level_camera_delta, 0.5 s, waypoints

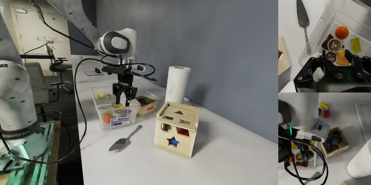R -68 280 612, -8 98 -18, -80 4 60, 60. Camera 374, 2 33 94, 100 -5 0

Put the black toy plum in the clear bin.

R544423547514465498501
